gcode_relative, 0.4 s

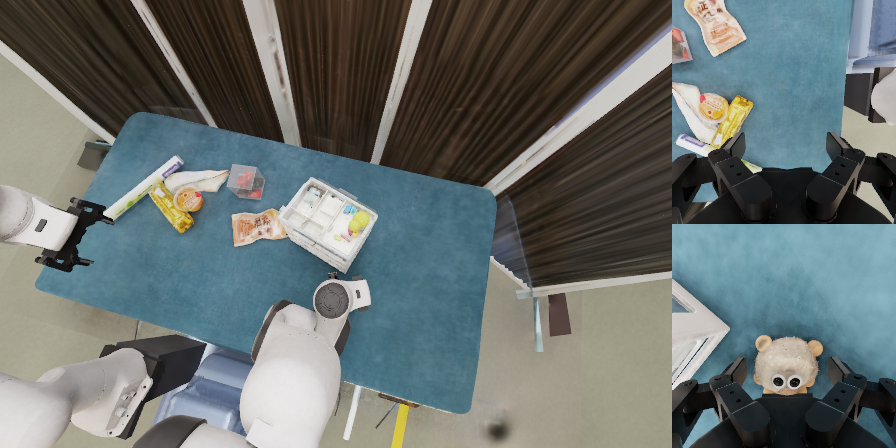R 374 -297 28, 8 -2 -100, -90 -44 -6, 85. L 337 247 322, 1 1 -100, -100 2 -1, 85. Camera 330 -305 956, 28 8 -96, 26 -97 0

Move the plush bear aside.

T1 G91 G1 X-0.3 Y0.2 Z-0.3 A0.2 B-0.2 C0.1 S31.3
